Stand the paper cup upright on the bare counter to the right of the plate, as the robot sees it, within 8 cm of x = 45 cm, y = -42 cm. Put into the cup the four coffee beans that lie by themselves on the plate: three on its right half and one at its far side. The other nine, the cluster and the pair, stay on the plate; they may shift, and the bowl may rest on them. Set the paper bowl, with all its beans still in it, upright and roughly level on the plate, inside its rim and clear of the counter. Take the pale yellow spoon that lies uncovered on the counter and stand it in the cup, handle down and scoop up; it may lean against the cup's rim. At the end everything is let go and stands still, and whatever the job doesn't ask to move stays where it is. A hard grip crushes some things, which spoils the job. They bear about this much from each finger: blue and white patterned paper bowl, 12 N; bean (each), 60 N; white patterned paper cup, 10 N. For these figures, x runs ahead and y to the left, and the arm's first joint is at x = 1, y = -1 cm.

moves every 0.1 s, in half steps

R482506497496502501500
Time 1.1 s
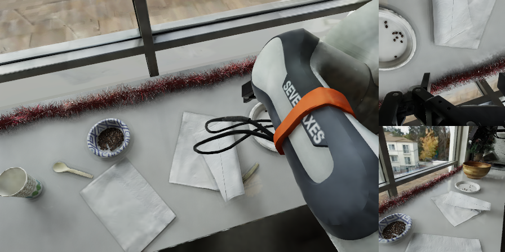C563 R544629332479594527402480497088e532545200

R461510494490504503500
R436516489484506506500
R417520486480508507500
R406520485476510509500
R402522486474512509500
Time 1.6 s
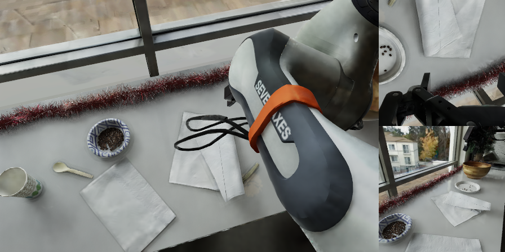C563 R533632330478596518403477502088e531544202

R401522484474512509500
R402520486474512509500
R402518489474512509500
R403516490474512509500
R401516491474512509500
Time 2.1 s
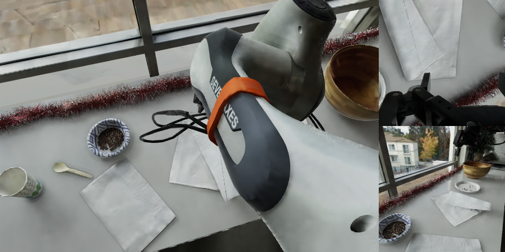C563 R515637326474596505404473512088e529544207

R401516491472512510500
R400516490471512509500
R401516491471512509500
R401516491471512509500
R400516493471512509500
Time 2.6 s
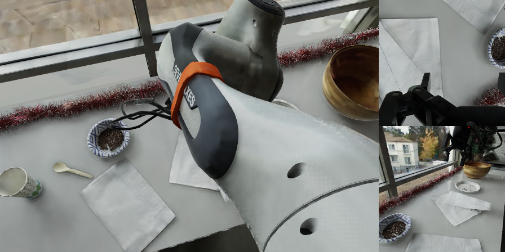C563 R498642323469595492407471523088e527543215

R399516491471512509500
R399516491471512509500
R399516491472512508500
R400516490472512508500
R400514490471512509500
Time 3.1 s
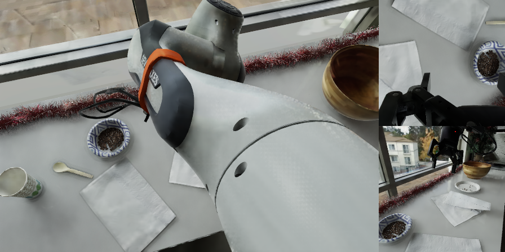C563 R480646320463591479410471534088e524544224

R397514490471512509500
R399514491471512509500
R397516490471512509500
R397516490471510509500
R397516490471510509500
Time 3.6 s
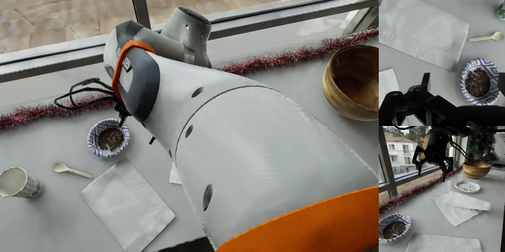C563 R462651317456584468415473544088e520545233

R397514490471512509500
R397514492470512507500
R396514491470512507500
R396514491470510507500
R396516491471510509500
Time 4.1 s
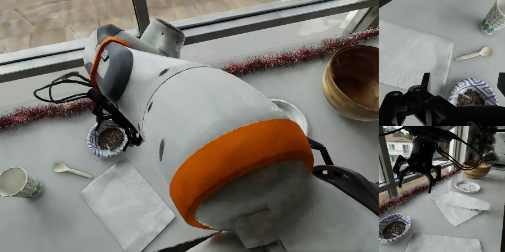C563 R444655314450576458419476554088e515548243

R396516491471510509500
R396516491471512509500
R397514490470512507500
R397514490470510507500
R396512491470510507500
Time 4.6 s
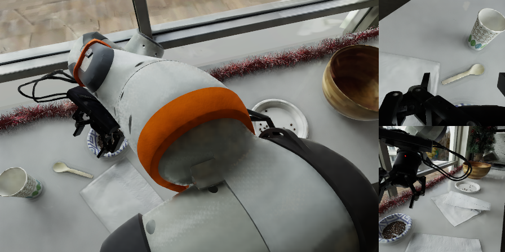C563 R426660311443566450424482562088e510554252

R396512491471510509500
R394514492471510509500
R396514491471510509500
R394514492470510507500
R395514494470512507500
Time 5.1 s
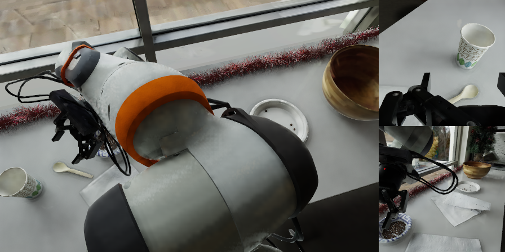C563 R409664308437554444429489569088e504560261

R394514495470512507500
R397522495471510509500
R400528496472510508500
R426522499480508507500
R439530502483506504500
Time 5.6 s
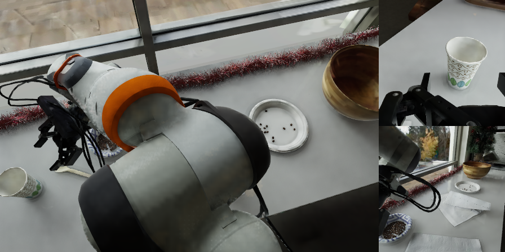C563 R393669305432543440433496574088e498569268

R450532506487506503500
R453532506488506502500
R460524505491506502500
R467524507494506500500
R472522508497504500500
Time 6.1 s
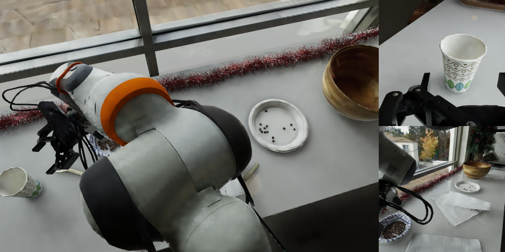C563 R388675305430539439434499575088e495575272

R478520508
R480518507
R481518505
R481516505498504501500
R481516505
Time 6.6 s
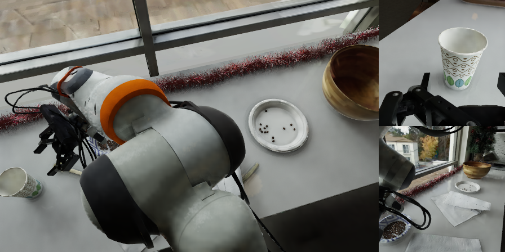C563 R387679305430538439434501576088e493577274

R481514505
R484508506
R484504506
R485500507
R487498506
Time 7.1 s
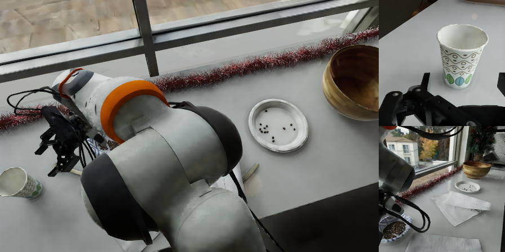C563 R387681304430538439435501576088e493579275

R487496506
R487496506
R488498505
R491500502
R496500501
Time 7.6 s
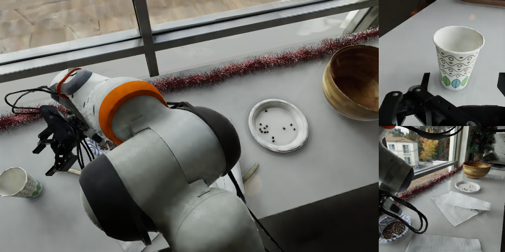C563 R385681305429538440435500576088e492579274

hold
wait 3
R484510487
R468520475
R451530460
R440536451
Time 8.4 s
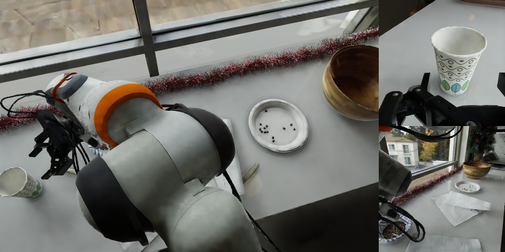C563 R382683303429538441436500577088e491580274

R439536449
R443534454
R451528463
R456524469
R465518477
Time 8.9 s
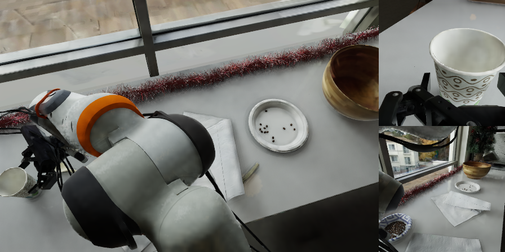C563 R371689293429538440435500576088e485584274

R470514480
R478510487
R485508492
R491504495
R494502500
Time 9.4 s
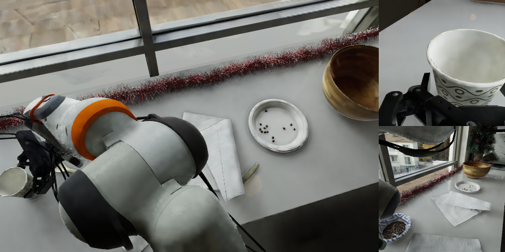C563 R367691291429538440435500576088e483586273

R497500500500500500493
R497500500500500500493
R497500500500500500495
hold
R499490498
R499482498
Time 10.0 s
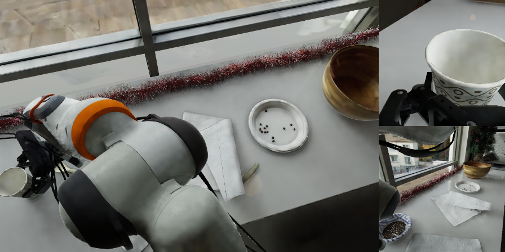C563 R367691291429538440435500576081e483586273

R500472500
R502462499
R504442499
R507422496
R510406494
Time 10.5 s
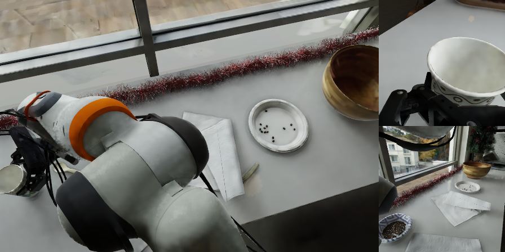C563 R365685292428537441436498577081e483584272

R516396491
R522420486496498495500
R526448484496498495500
R529472481495498494500
R529488481493498495500
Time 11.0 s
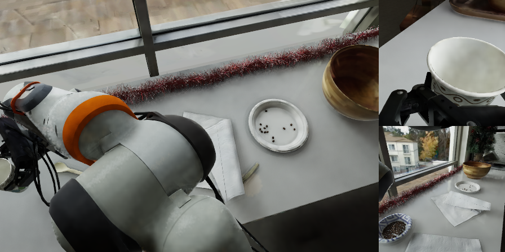C563 R364675293428538442436497577081e485578269

R527490482493498495500
R527488485495498497500
R522486489
R518486493
R510490497
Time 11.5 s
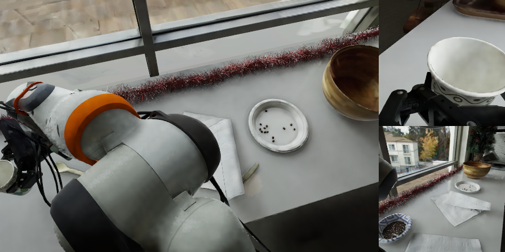C563 R367674291429537440436500577081e486577269

R505496496
hold
R499506498
R496506501
R497504503
R495504504
R495504504
R495504504
R495504504
R495504504
R525502508500494500500
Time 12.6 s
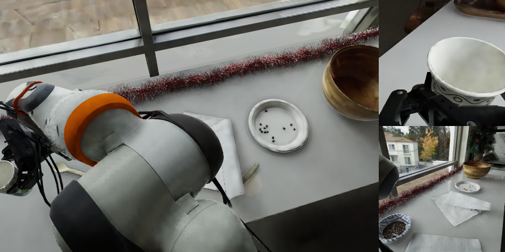C563 R368673290429538440435500576081e487575268

R556500511500488500500
R583496514500484500500
R578494515498486501500
R584490513500486503500
R590486508501484502500
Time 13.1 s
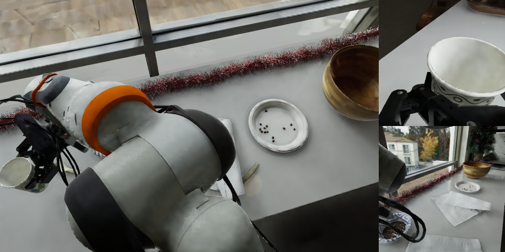C563 R380674293435537434429502570081e491575271

R598484504503482503500
R585484502503486503500
R588484502503486503500
R594486500503484503500
R602486498504482502500
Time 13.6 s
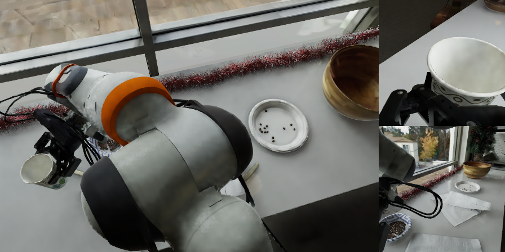C563 R395673295442537427422502563081e496574272

R585486499503486503500
R588484499503486503500
R591482499503484503500
R601484499503482503500
R584484500503484503500
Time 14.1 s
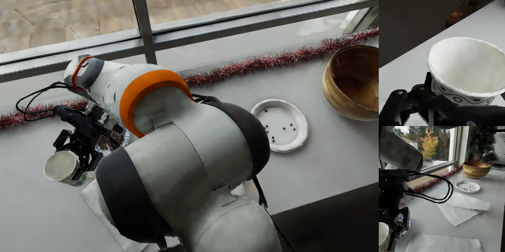C563 R411672297450537422416502554081e500573273

R585484502503484503500
R587484500503484503500
R595482504503482503500
R579482504501486504500
R579482507502484506500
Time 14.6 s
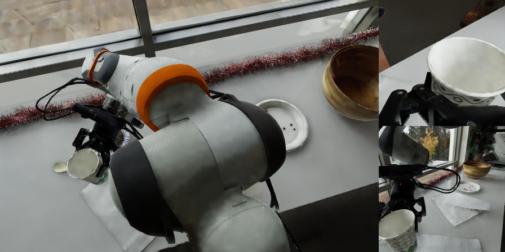C563 R427671298459537417411503546081e504572274

R583484509502484506500
R591484509504482505500
R575484508502484506500
R577484508502484506500
R581484510502482506500
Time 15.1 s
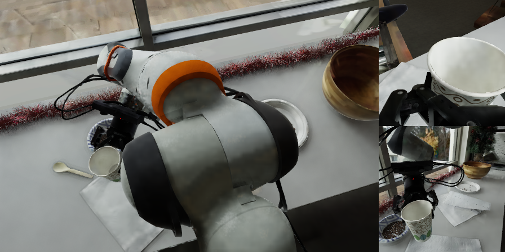C563 R443671299467537413407502536081e507572275

R590484511502480506500
R574486511502484506500
R576486512502484506500
R580488511501484504500
R588488512501482504500
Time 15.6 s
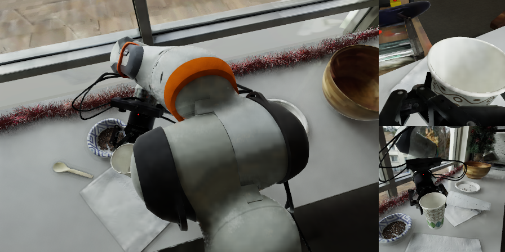C563 R459670301477538410404503526081e510572276

R594488512500480506500
R595490514501480507500
R594492515501480507500
R594492515501480507500
R594494515498480507500
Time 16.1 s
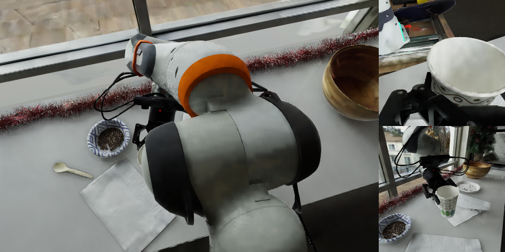C563 R478668303488538408401503514081e513572277

R591494515498480507500
R592496517498480507500
R591498518498478507500
R591498518498478507500
R591500518498478507500
